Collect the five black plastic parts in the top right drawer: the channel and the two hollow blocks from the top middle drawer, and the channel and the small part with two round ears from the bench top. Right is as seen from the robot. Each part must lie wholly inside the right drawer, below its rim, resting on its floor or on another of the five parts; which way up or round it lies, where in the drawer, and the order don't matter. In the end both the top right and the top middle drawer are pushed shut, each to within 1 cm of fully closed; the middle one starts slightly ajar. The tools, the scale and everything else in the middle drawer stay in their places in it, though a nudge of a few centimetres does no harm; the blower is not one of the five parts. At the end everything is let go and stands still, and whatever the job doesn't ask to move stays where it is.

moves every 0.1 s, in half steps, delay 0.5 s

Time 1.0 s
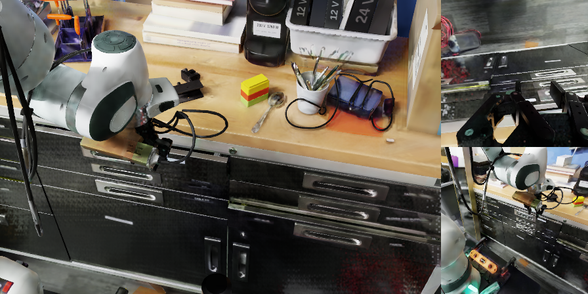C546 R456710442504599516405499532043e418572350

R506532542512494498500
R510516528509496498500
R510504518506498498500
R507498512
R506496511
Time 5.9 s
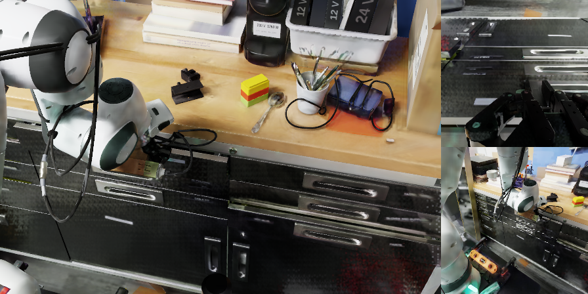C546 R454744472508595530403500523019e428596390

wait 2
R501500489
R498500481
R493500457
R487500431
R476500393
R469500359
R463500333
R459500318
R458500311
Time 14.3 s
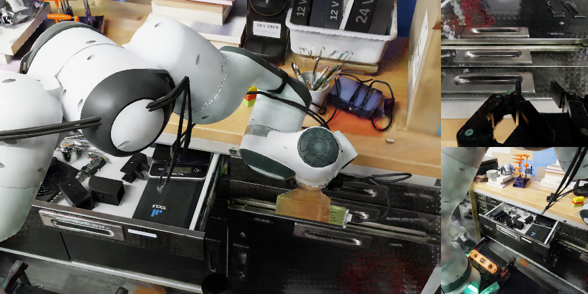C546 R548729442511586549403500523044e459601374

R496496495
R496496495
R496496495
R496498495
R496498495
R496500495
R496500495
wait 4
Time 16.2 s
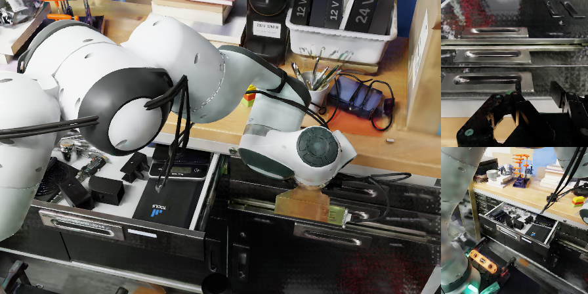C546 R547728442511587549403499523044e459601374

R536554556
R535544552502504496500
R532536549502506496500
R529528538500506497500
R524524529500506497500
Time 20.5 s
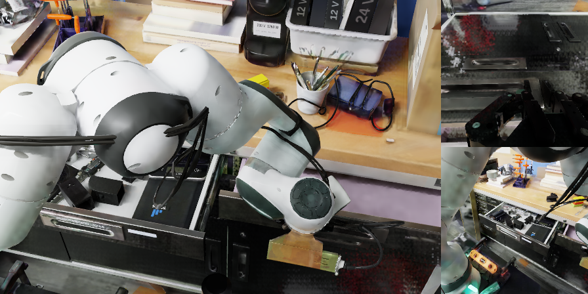C546 R542744419510588547403498523020e464602367

R482496424
R486496452
R494496477
R496496493
R498496501
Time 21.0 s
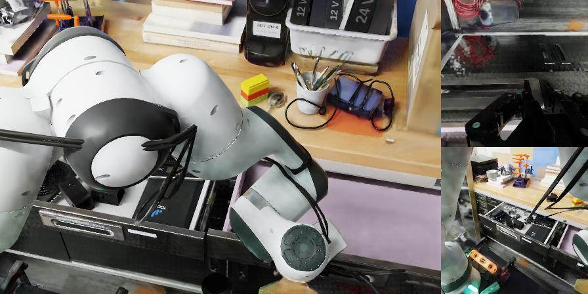C546 R536744395509589544403498524019e463595358

R498496501
R498496501500498497524
R498496501500498497524
R498496501499498498524
R497498503499498498516
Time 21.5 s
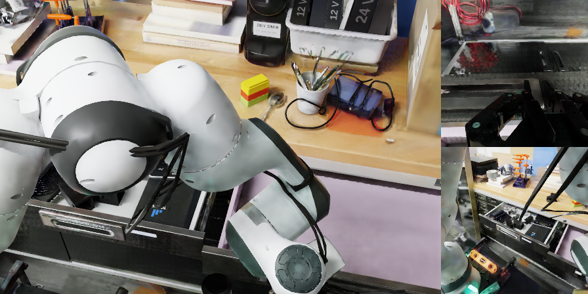C546 R534744386510590543403499524019e462593355

R497502505500498500507
R497506505
R500508503
R501506502
R503506500
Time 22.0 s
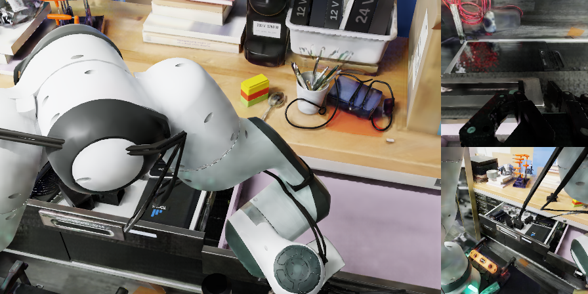C546 R534742386511590543403500524040e461592355

R503506500
R503506500
R503506500
R503506500
R504506499
R506504501
R506504501
R508502501
R507500502
R506500501
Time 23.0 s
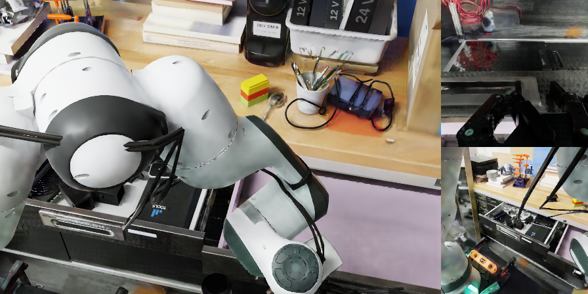C546 R533743386510590543403500523043e461592355

hold
hold
hold
hold
R497494487
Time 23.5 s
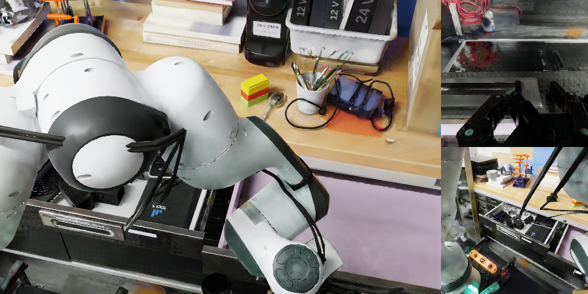C546 R534743387510590543403500523043e461592355

R494486474
R484466462496500501500
R473444455493500504500
R449402470485498507500
R429366489478498511500
R401360522475490508524
R376366545474482503524
R347410566477466498521
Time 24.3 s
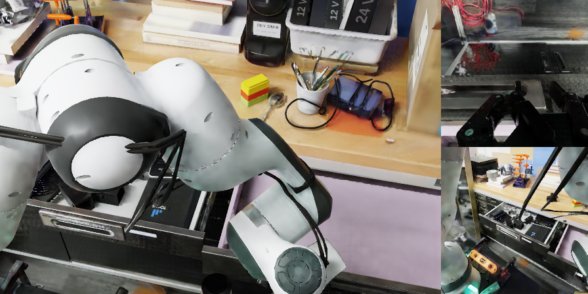C546 R535742383511590542403501524043e460591355

R332450576479452494513
R328484580483442488500
R330502586484438487500
R334508588486434486500
R339506591487432485500
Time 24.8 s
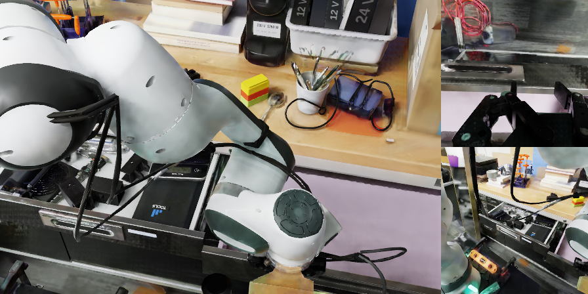C546 R526724385504596529401500515060e445580352

R345504592487432485500
R348504592487432485500
R348504592490432485500
R350506592491432486500
R352508594493432488500
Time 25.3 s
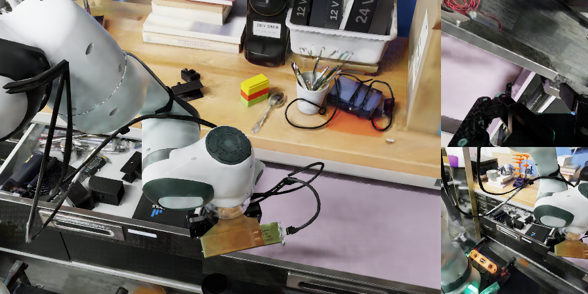C546 R496723404498598520403503474068e431574352

R356512596491432489500
R366516595490436490500
R374518596491438492500
R392518586491446495500
R406516578492452496500
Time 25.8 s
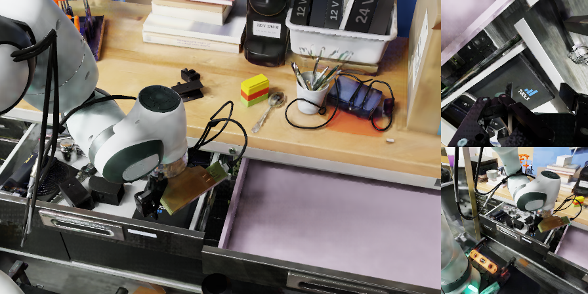C546 R466726424497599510426505433068e425574357

R426514564492462496500
R438512554492468496500
R457508538493478498500
R469504528496484498500
R483502517497490497500
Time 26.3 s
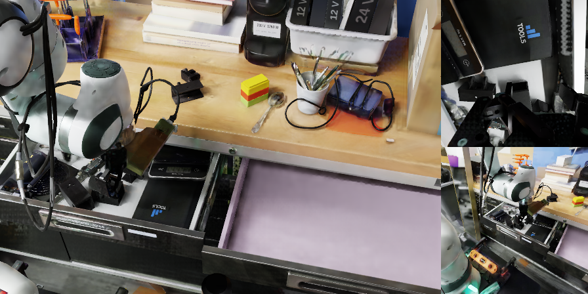C546 R439728442499600504464503407068e421577366

R491500508497494497500
R493498504
R494496502
R494496502
R494496502
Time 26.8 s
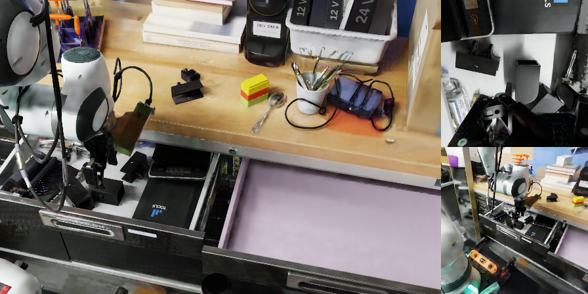C546 R431730449499600501477501403068e420579371

R493496501
R493498501
R496498501
hold
hold
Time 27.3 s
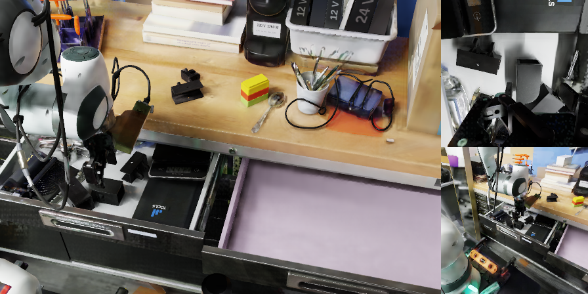C546 R431730450499600500479500402068e420580372

hold
hold
R500510503
R499520506500502500500
R498540507
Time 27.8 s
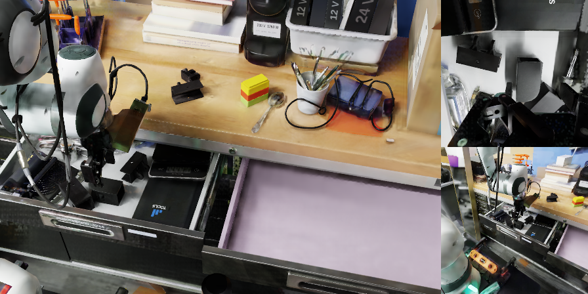C546 R430730450500600500479500402068e420580372

R499558508
R500566510
R502570512
R505562512
R506554513
R507536512
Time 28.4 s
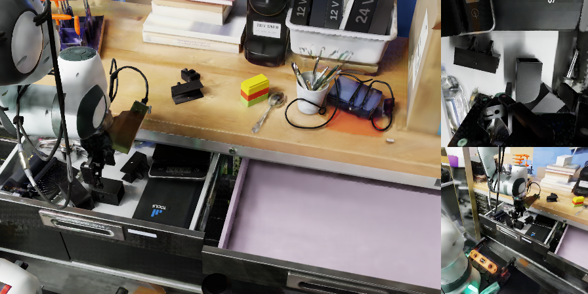C546 R429733449500600498478498402068e420581374

R507524512
R507514512506502498500
R508508509506502498500
R506508508
R506508508
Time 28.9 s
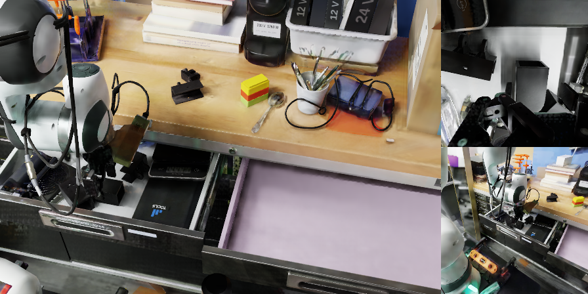C546 R429743449499600498478498403068e422586381

R505508503
R503508500
R502504499500500500460
R502502499500500500460
R500500500500500500460
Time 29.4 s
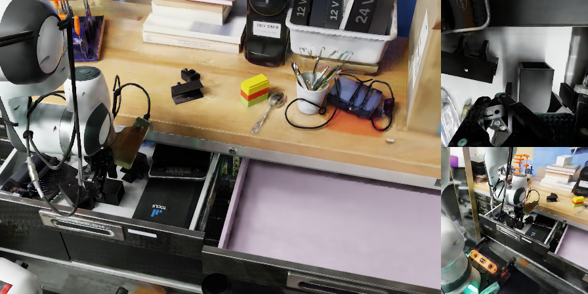C546 R429744451500600499477499403068e422587383

R500498500500500500460
R500498500500500500460
R499500498500500500460
R499500498500500500460
hold
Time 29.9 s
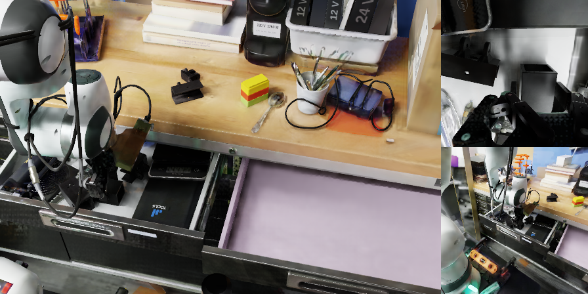C546 R430745451500600500477500403046e422588383

R499484498
R499470498
R499424498
R500382497
R514352486
R528340474
R571370451
R607406435
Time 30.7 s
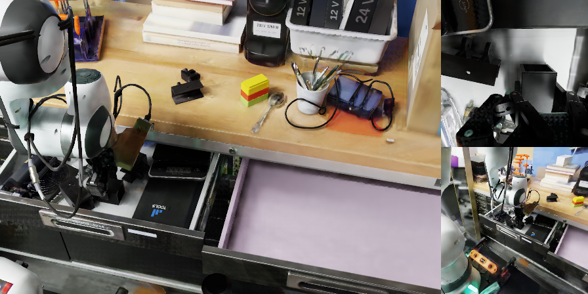C546 R430743452500600501477501403045e422586381

R640448421497500505490
R660476417497500505490
R664490419497498505490
R664494425498498507490
R660494430498498507490
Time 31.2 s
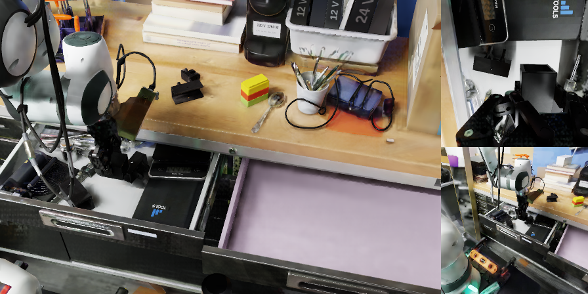C546 R439721452502600502476502403045e420578368

R661494440498498507490
R664496448498498507490
R666500453499496508490
R671502455499496508490
R672504457499496508490
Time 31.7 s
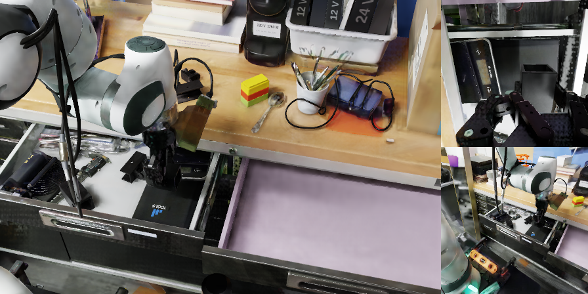C546 R473718437503600501474501403045e427576361

R672506457499498508490
R673506458502498509490
R673508461502498509490
R676508461502496509490
R661522469502496509490
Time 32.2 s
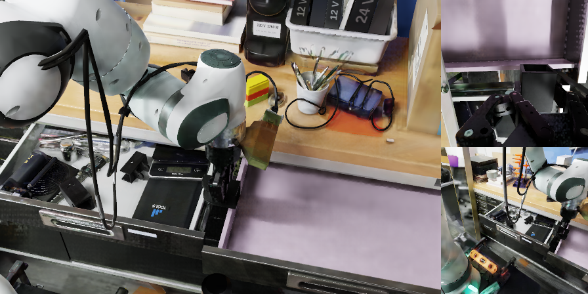C546 R503717425504600500473501404045e435579361

R647536474503496510490
R606574490503496510490
R574604501503496510490
R537622514505496509490
R518624522506496508490
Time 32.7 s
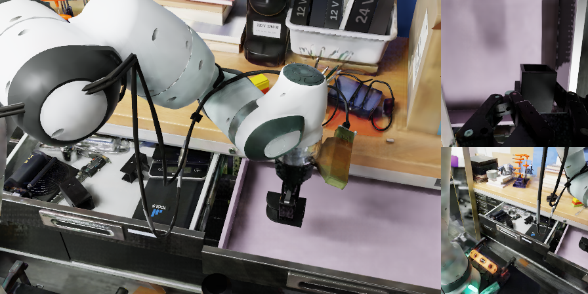C546 R540717412504600498472500404045e450588364

R509606526508496506490
R506586523509496505490
R506556523509496505490
R507532521511496504490
R507514521511498504490
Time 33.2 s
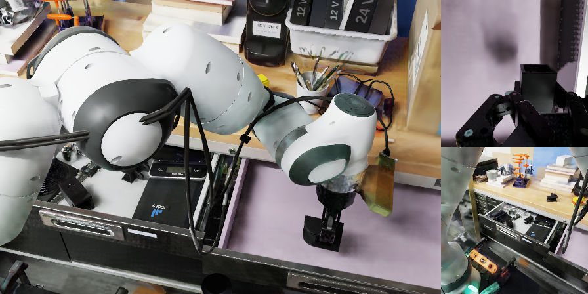C546 R554733407502600496472497404045e463601368

R505504519511498504490
R502502519509498505490
R501502517509498505490
R498504517509498505490
R497506515509498505490
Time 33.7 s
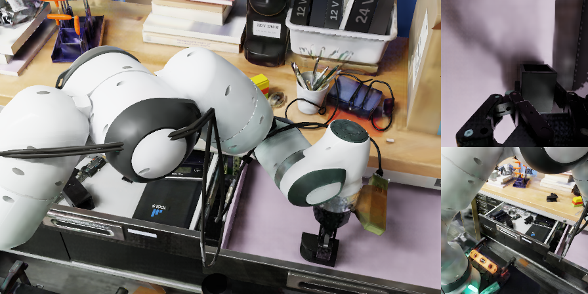C546 R554745408502600496472496404045e468609371

R499506511507498505515
R499504506505498503515
R500502503503498503515
R497502503501500502510
hold
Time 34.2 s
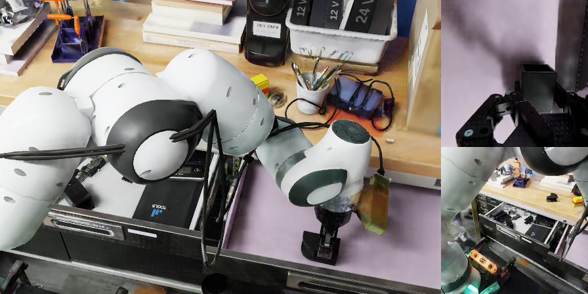C546 R555745410501600498473498404045e468609371

R496500501
R496500498
hold
hold
hold
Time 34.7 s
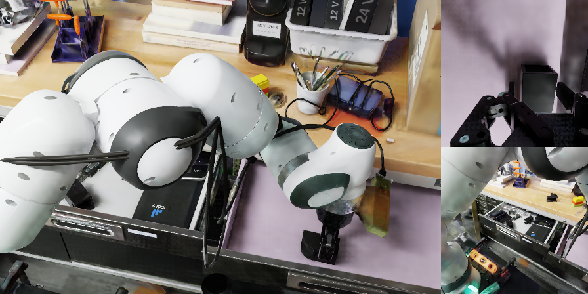C546 R555746411500600501473501404061e469610370

hold
R499484498
R499470498
R499426498
R496386498
R474364500497502500507
R452360501497506500507
R401398506496512498505
R358438511493516498500
R320476514493520498500
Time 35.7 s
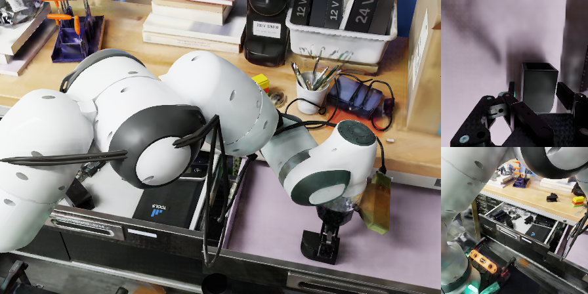C546 R555742411499600501473501404061e468608369

R304494517495522497500
R301500516495522494500
R303498512496524493500
R306494513498524491500
R310492514498524491500
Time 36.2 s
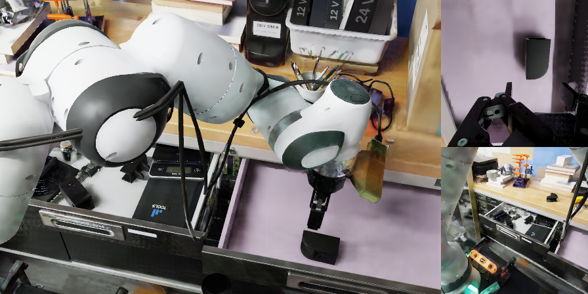C546 R542724418497600502467501405067e457594367

R311492516501524492500
R313492519501524492500
R315492521501524492500
R316492522501524492500
R319492522504524492500
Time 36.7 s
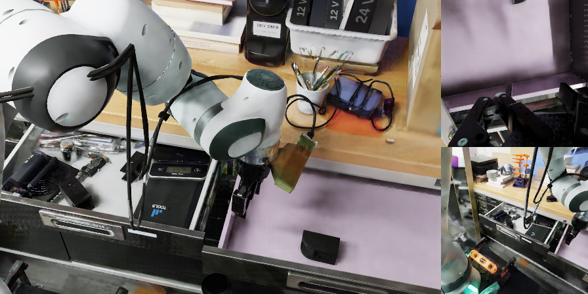C546 R505727426496600499455498411067e442585368

R321494525504524492500
R324496526504524492500
R325496527505524493500
R331496528505522493500
R340496529505522493500
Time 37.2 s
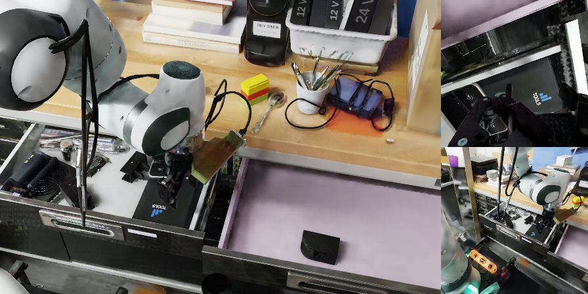C546 R473728433497600498443496418067e430580367

R360496525505520493500
R379496522505518493500
R404498519506516495500
R423500517506514495500
R451500512506510495500
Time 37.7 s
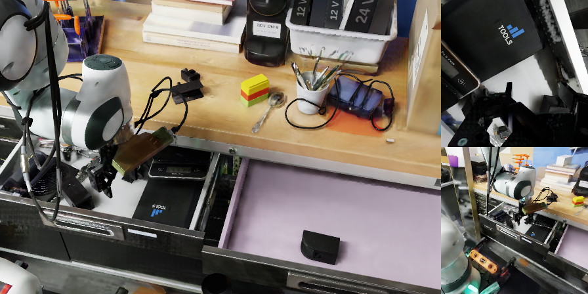C546 R437730441497600497432496426067e420578368

R468502511506508495500
R485502510505506496500
R496502508505504496500
R502502509505502496500
R502502509505500496500
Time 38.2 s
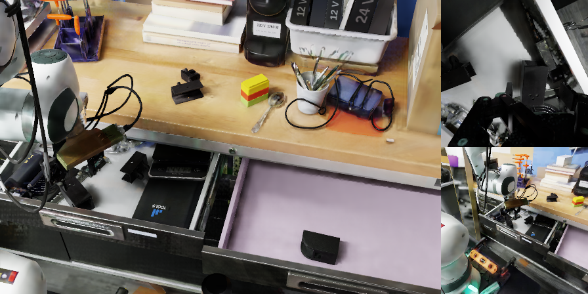C546 R413730445498600498425497434067e413578369

R502502509505500496500
R502502509505500496500
R501502507
R501502504
hold
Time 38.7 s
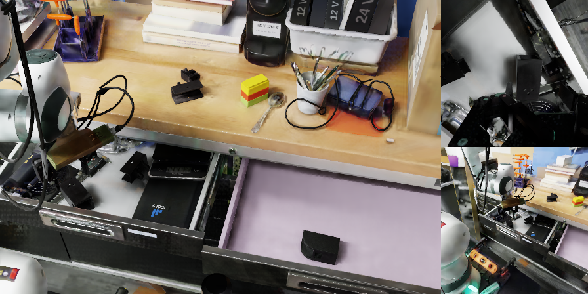C546 R411730445498600498424497435067e412578370

hold
hold
hold
R500512497500498500500
R500524497500494500500
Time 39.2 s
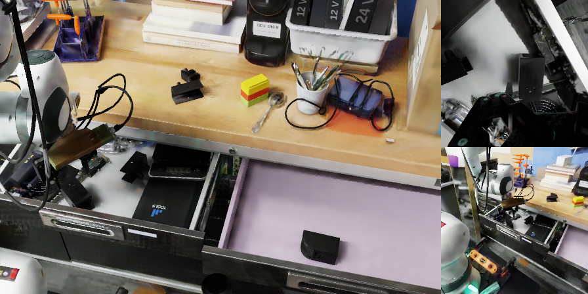C546 R412730446500600500424500435067e412578370

R500544497
R502558496
R503558497
R503554500
R504538505
R504522507
R504510507
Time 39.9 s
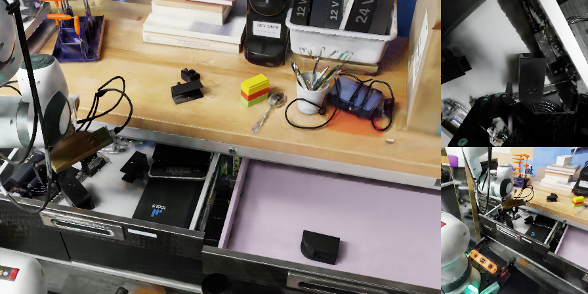C546 R411734446500600500425500434067e412580373

R504504507
R505502506
R504502505
R505502503
R503502503
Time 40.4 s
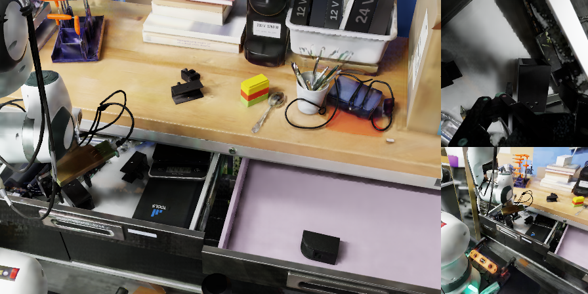C546 R411741445500600500425500434067e412584379

R503502503500498500460
R501502502500498500460
R500502500500498500460
R502502499500498500460
R502500499500498500460
R502500499500498500460
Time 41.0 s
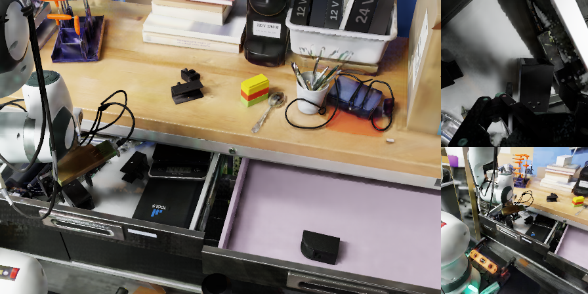C546 R411742446500600500425500434064e412584380

R502500499500500500460
hold
R502486499
R502470499
R502424499
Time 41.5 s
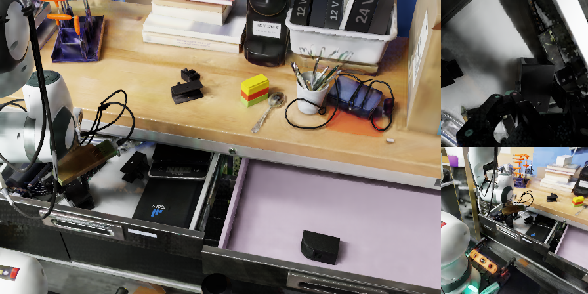C546 R411742446500600500426500433045e412584380

R500380497
R518350488498498501490
R535336479498496501490
R578366459498490501490
R615404441498486501490
R648446428497482503490
R667474422495478504490
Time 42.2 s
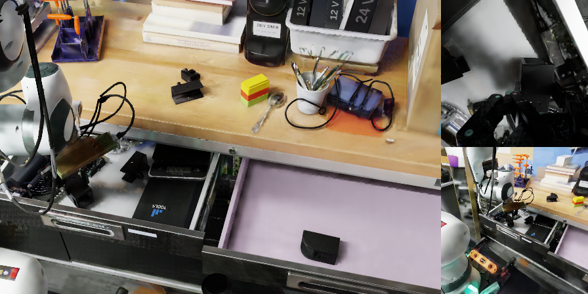C546 R412735448501600501426501433045e412581375

R671488424497476505490
R667490429497476505490
R662490436498476504490
R660490443499476506490
R662490452498474507490
